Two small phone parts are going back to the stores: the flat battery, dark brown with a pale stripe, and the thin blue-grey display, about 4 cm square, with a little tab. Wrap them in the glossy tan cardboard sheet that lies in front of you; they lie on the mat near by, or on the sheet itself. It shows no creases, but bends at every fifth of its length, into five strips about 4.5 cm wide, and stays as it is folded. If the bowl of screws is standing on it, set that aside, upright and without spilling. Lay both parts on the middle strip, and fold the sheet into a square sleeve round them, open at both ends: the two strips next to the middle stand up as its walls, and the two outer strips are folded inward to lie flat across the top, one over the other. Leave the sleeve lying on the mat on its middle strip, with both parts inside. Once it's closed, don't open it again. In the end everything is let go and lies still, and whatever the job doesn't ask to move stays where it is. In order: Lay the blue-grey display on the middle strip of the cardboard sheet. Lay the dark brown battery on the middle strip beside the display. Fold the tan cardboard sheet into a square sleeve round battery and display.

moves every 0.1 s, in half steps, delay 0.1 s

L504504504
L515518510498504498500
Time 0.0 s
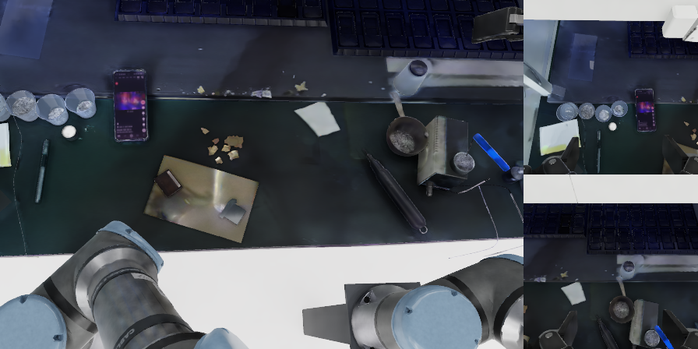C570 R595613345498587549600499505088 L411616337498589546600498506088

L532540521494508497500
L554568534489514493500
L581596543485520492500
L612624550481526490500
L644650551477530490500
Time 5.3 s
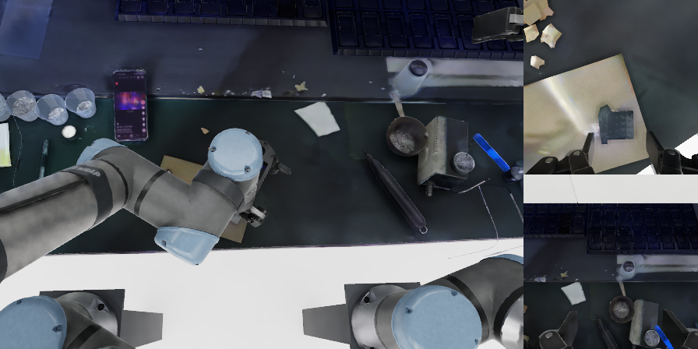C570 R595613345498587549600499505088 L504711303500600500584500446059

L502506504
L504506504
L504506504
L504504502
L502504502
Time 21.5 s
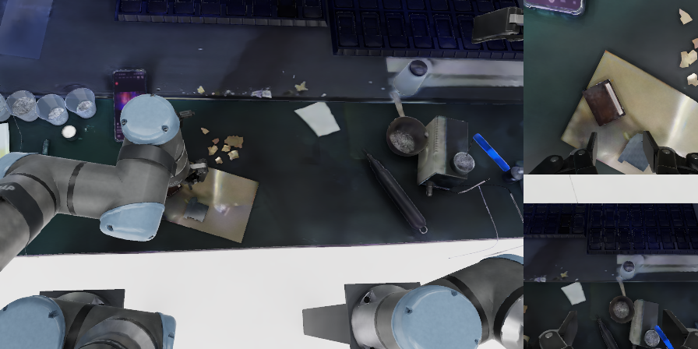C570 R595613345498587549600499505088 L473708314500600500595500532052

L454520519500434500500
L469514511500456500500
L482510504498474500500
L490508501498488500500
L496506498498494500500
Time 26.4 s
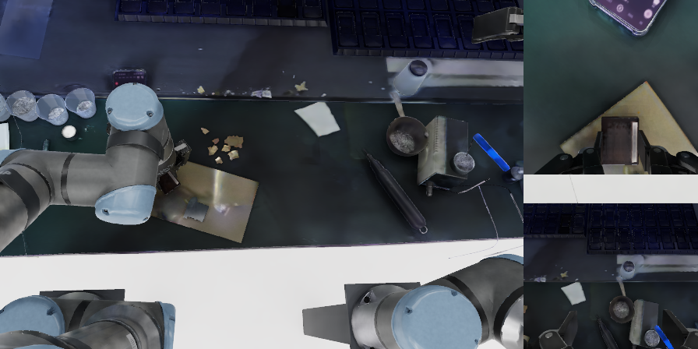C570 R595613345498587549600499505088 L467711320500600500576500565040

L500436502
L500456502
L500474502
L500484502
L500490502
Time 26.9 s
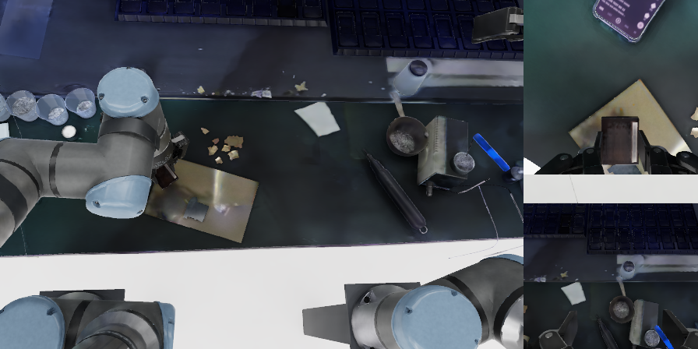C570 R595613345498587549600499505088 L467702320500600500576500565040

L500494502
L500496502
hold
hold
hold
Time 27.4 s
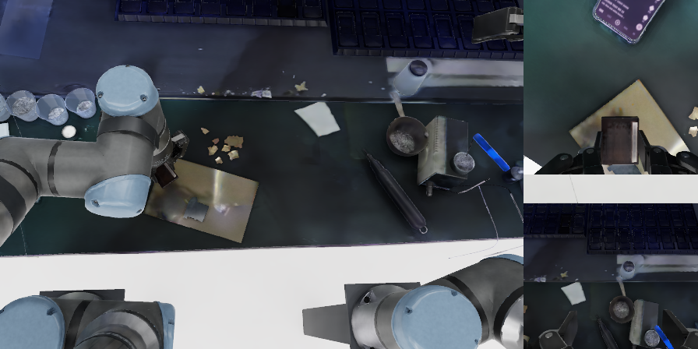C570 R595613345498587549600499505088 L467701320500600500576500565040

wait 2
L504500500500504500490
L514502498500516500490
L528502495500534500490
L542504493500556500490
L557504490500576500490
L569506488498592500490
L579506483498602500490
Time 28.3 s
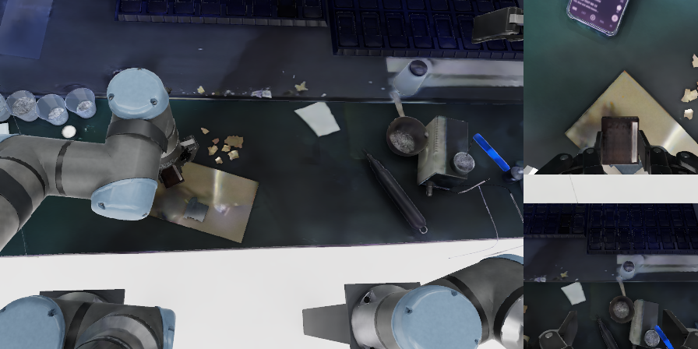C570 R595613345498587549600499505088 L471701319500600500588500548040

L582508481498606500490
L582508479500604500490
L576508478500598500490
L564508479500584500490
L549506485500564500490
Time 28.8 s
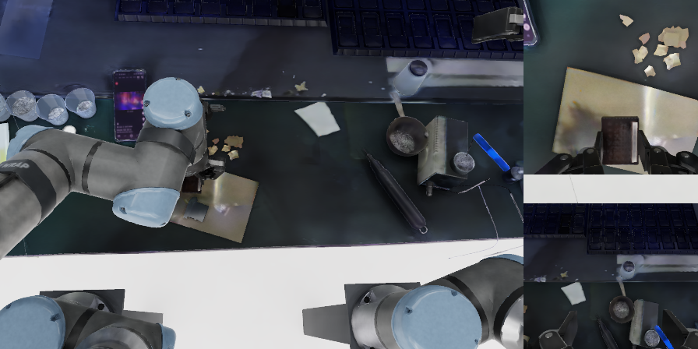C570 R595613345498587549600499505088 L483702317500600500600500496040

L531504489500542500490
L517502494500524500490
L510502497498512500490
L504502498
hold
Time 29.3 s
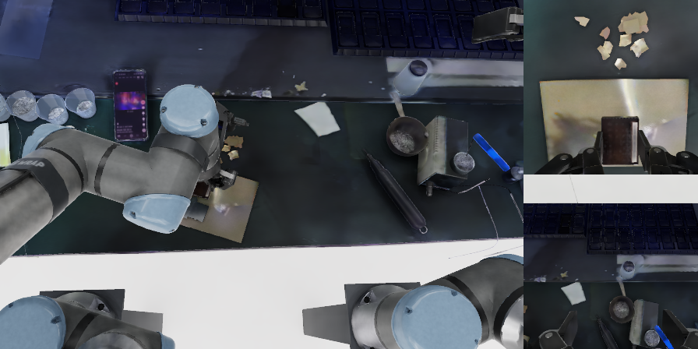C570 R595613345498587549600499505088 L488702315500600500597500474040

hold
hold
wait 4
L501506508
L500514514
L500520518
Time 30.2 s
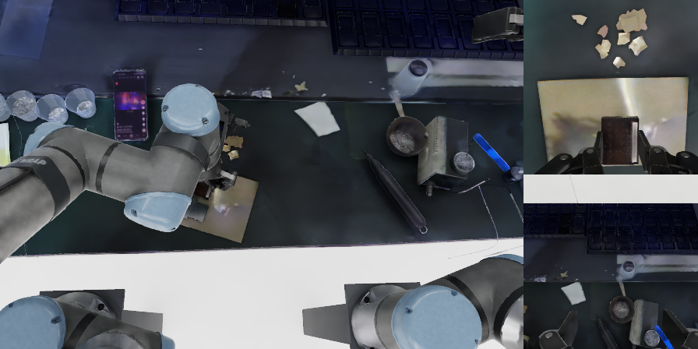C570 R595613345498587549600499505088 L488703315500600499596500474040

L500526522
L498528522
L498532520
L498532518
L500534516
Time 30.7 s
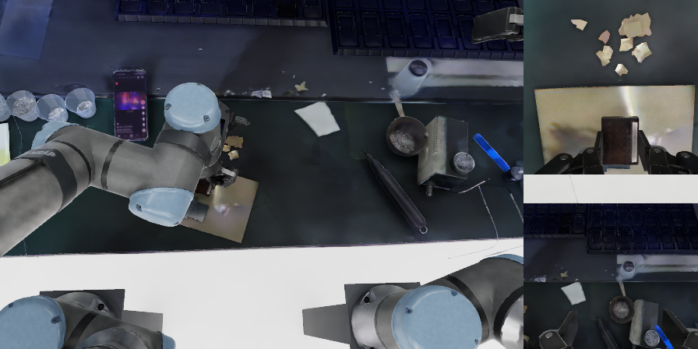C570 R595613345498587549600499505088 L488707318500600499596500474040

L499536512
L499538510
L499538508
L499538506
L498530502
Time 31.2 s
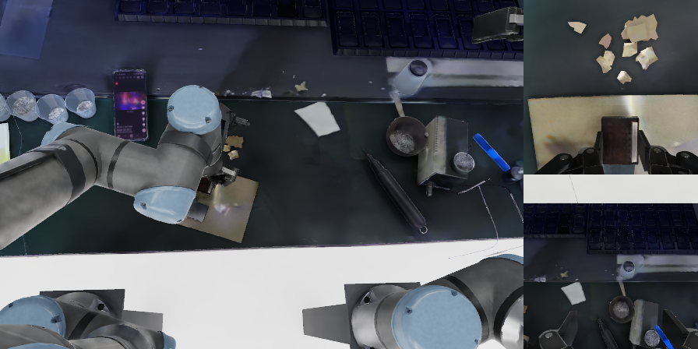C570 R595613345498587549600499505088 L489712320500600499596500474040

L498526500
L498524500
L498522500
L498518500
L498514500
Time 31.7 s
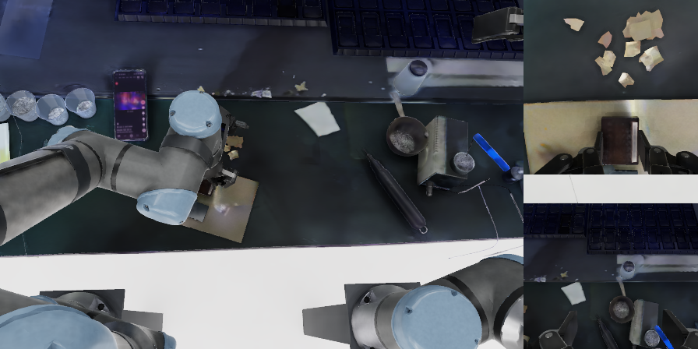C570 R595613345498587549600499505088 L488716320500600499596500474040

L498512498
L498508498
L498506498
L498504498500500500514
L498502498500500500513
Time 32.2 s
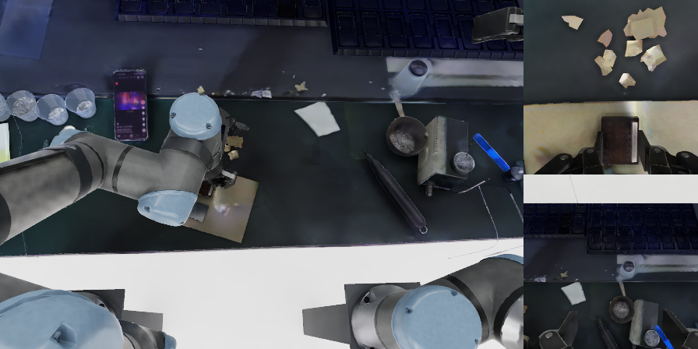C570 R595613345498587549600499505088 L488717320500600499596500474040

L498500500500500500513
L500500500500500500513
L500500500500500500513
hold
hold
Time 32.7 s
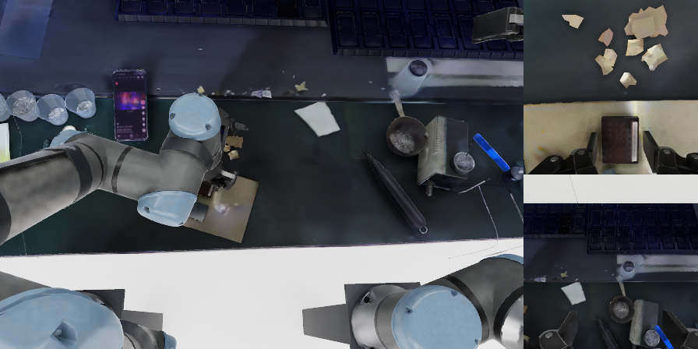C570 R595613345498587549600499505088 L488718320500600499596500474053

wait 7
L500492500
L500484500
L500462500
L500440502
L500446502
L500458502
L500474502
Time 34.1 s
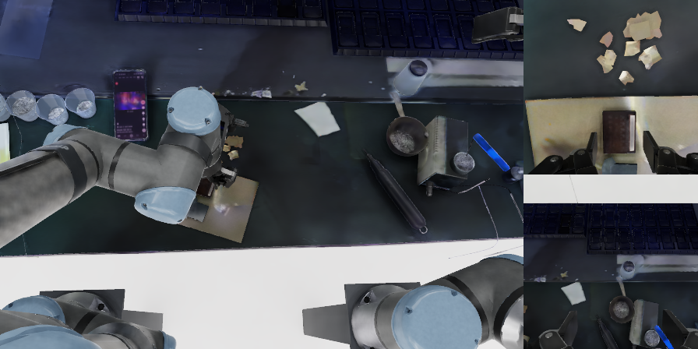C570 R595613345498587549600499505088 L488713320500600499596500474053

L500486502
L500492502
hold
hold
L500504502
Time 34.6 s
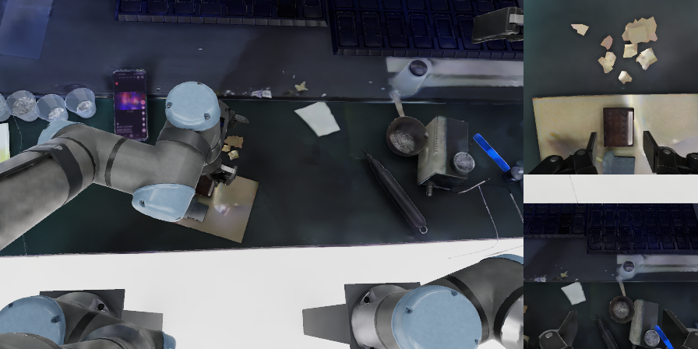C570 R595613345498587549600499505088 L488710320500600499596500474053

L500506500
L500506500
L500506500
L500504498
L500504498
hold
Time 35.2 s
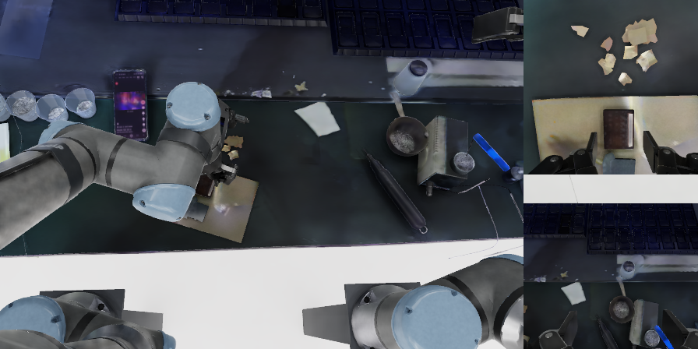C570 R595613345498587549600499505088 L488710321500600500596500474053

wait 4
L479496496
L434496485500500496500
L378496467497500492500
L341500447497500488500
L334508434498500486500
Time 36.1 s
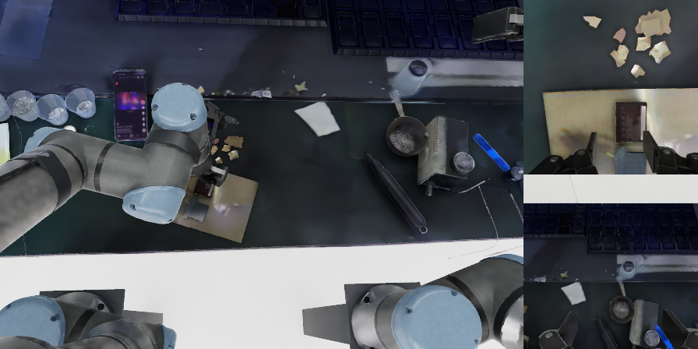C570 R595613345498587549600499505088 L481710319501600499596499474053

L362512435499500488500
L406512450501500492500
L446508468
L472504483
L487502493
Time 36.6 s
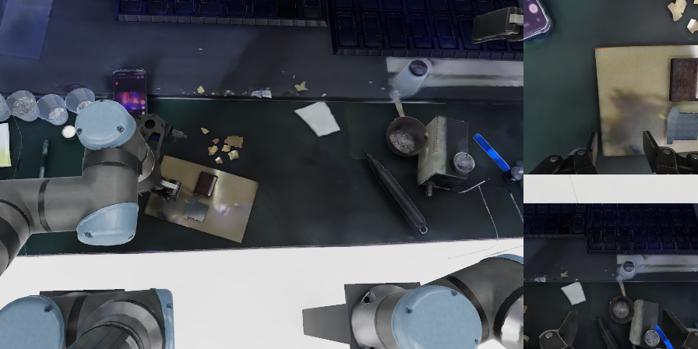C570 R595613345498587549600499505088 L463711311506600498596493474053

L494500497
hold
hold
hold
hold
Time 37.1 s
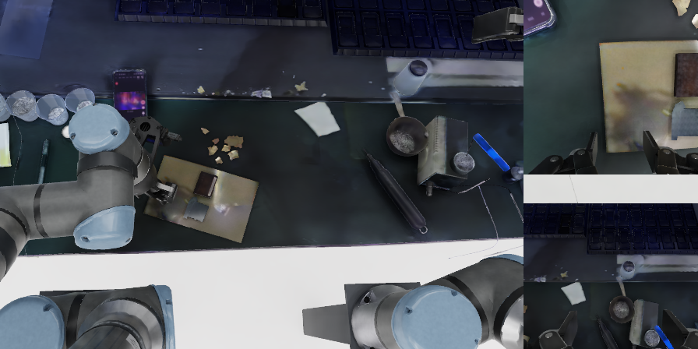C570 R595613345498587549600499505088 L461712310507600498596493474053

R492506503
R473520511496500504500
R442544524495502509500
R403572537489502513500
R362604543484504518500
R321634542480506520500
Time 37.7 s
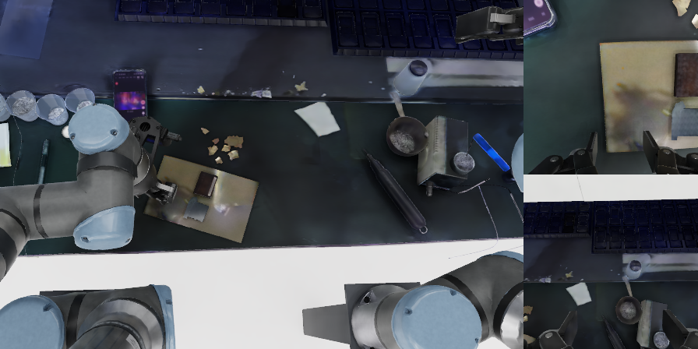C570 R589617348496588547600503504088 L461712310507600498596493474053

R288664529474508521500
R327634517480506516500
R311652497476508517500
R296670474473510515500
R336638472477508513500
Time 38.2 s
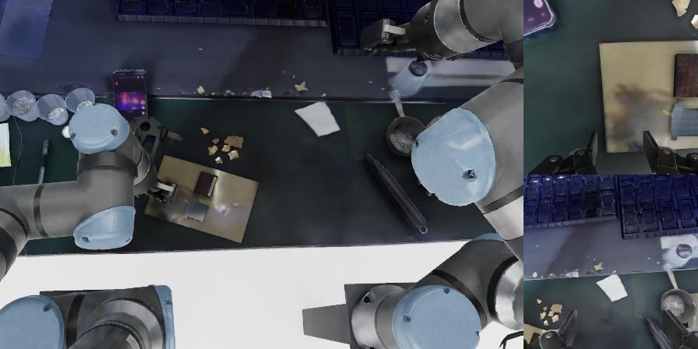C570 R562638352488592537599513500088 L461711310507600498596493474053

R317662448473510511500
R308680418471512509500
R347646428477510507500
R340666399474512505500
R347678374472512501500
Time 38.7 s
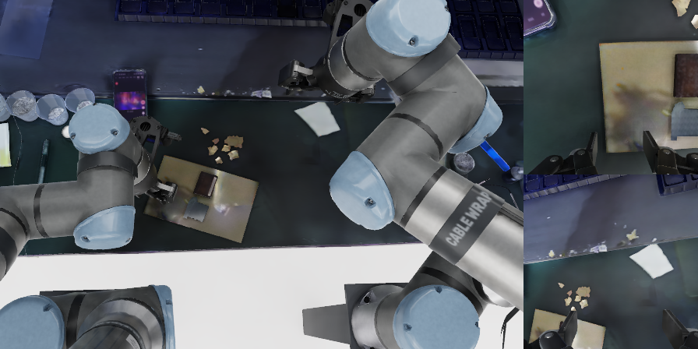C570 R534662344484596525598518493088 L461711310507600498596493474053

R382642394478510500500
R385654370475512497500
R400658354475514495500
R410666337475514493500
R425664329477516490500
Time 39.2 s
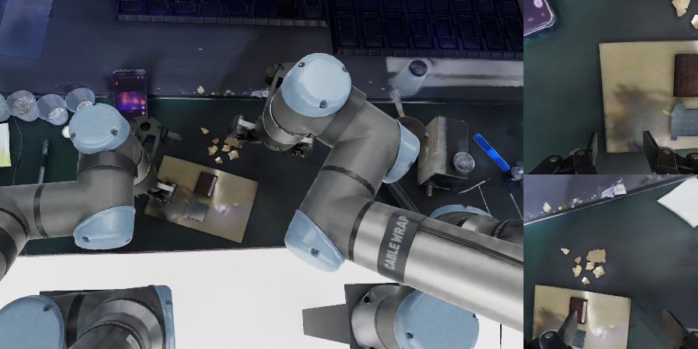C570 R515686326486598513597516484088 L461711310507600498596493474053

R446650335479514488500
R466628353483514488500
R481602379487512489500
R490574411491508493500
R496548442493506495500
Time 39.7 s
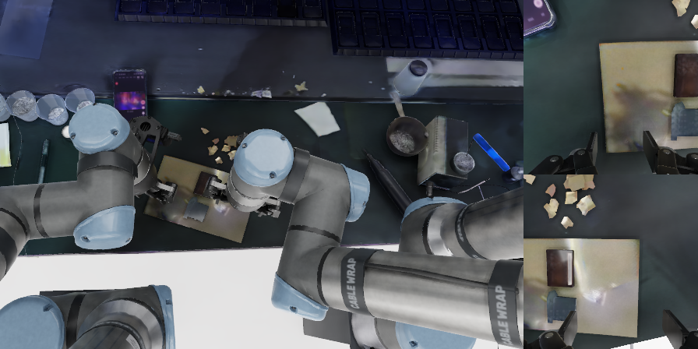C570 R506707303491600504597509476088 L461711310507600498596493474053

R498528466
R500514482
R501508492
R502504496
hold
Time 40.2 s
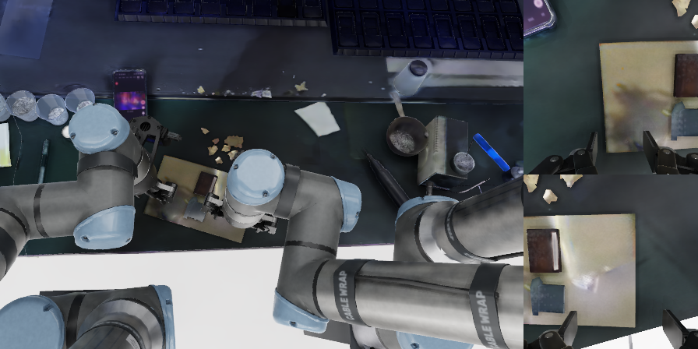C570 R506711298493600502596507474088 L461711310507600498596493474053

hold
hold
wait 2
R500498504500500500465 L500500502
R501500506500500500465 L500500504
R501500508500500500465 L503502506
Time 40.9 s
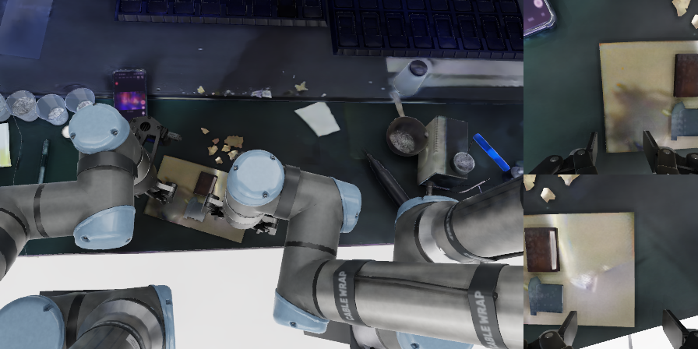C570 R506712298493600502596507474088 L461711310507600498596493474053

R501500508 L503502508
R501502508500500500472 L503502510
R501502508500500500487 L503502510
R501502508 L503500510
R499500506 L503500510
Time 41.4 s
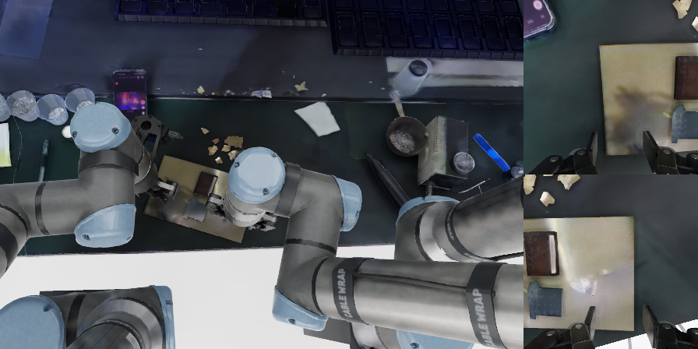C570 R507712299494600502596507474053 L462712311507600498596493474053

R499500506 L503500510
R499500506 L503500510
R499502506 L503502510
R499502508 L503502510
R501502508 L503502510
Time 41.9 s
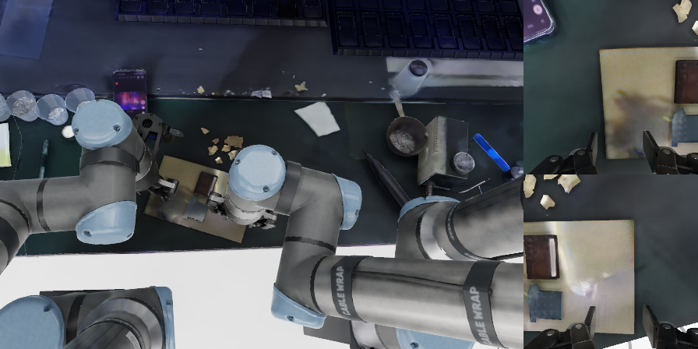C570 R507712300494600502596506474053 L462712312507600498596493474053

R501502508 L503502510
R501502508 L503502510
R499502506 L503500508
R499502506 L503500508
R499502506 L503502508
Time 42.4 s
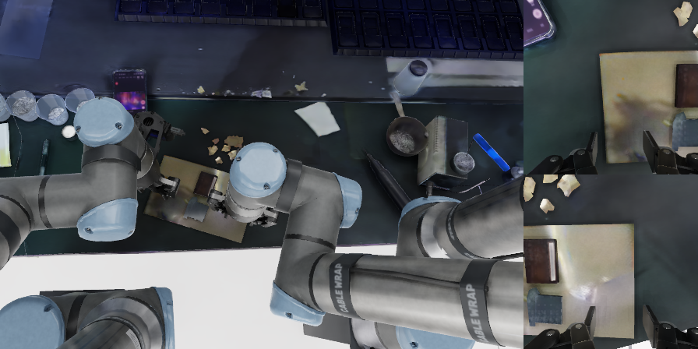C570 R507713301494600502596506474053 L462713313507600498596493474053

R499502508 L505502508
R501502508 L505502510
R501502508 L505502510
R501502508 L503502510
R499502508 L503502510
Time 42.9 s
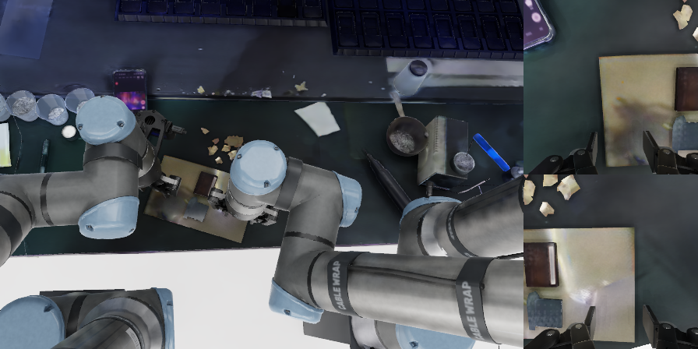C570 R507713302494600502596506474053 L463713314507600498596493474053

R499500508 L503502508
R499502506 L503502508
R499502506 L503502508
R499502506 L503502510
R501502508 L503502510
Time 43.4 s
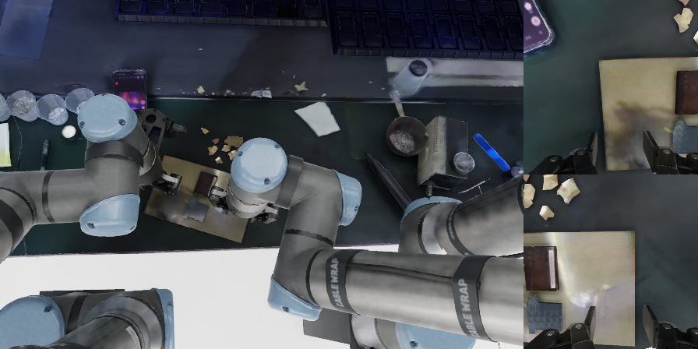C570 R508713303494600502596506474053 L463713315507600498596493474053

R501502508 L505502510
R501502508 L505502510
R499502508 L505502510
R499502506 L503502508
R499502506 L503502508
